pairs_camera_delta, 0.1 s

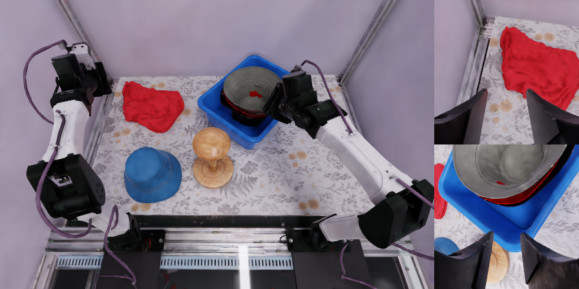R 173 -113 773, -14 -34 93, 91 34 25, 35. L -404 -208 815, -14 -53 84, 99 -15 7, 50. Camera 859, -2 -51 -86

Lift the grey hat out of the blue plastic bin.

R: position x=+5 y=-24 z=+34 rotation rx=-15.9 ry=-7.1 rz=+30.4 grip=+1 | L: rotation rx=+0.0 ry=+0.1 rz=-0.1 grip=-1
